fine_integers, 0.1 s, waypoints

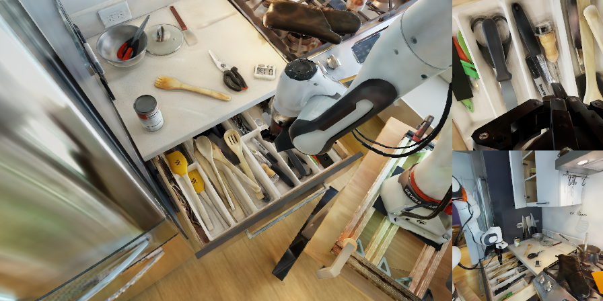R 395 97 49, -1 0 -100, 59 81 -1, 0. Camera 247 537 880, 28 -34 -90, -77 -63 0
39494,9738,4910,-9709,-29797,91,2

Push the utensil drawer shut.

36698,11948,5102,-9382,-29929,-55,1
